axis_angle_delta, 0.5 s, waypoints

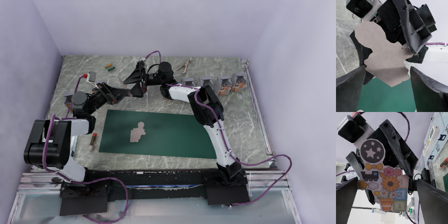R 387 119 202, -9 99 5, -1 5 -100, 88. L 370 132 203, 67 -74 6, -53 -41 74, 68. Camera -160 24 952, 48 -9 -87, -8 -100 6

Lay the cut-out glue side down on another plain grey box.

right position: -0.4 -0.5 0.7; rotation: 0.21 -0.73 -0.65 1.9
left position: 0.0 0.0 0.0; rotation: 0.09 0.06 -0.99 0.1; gripper: 5.8
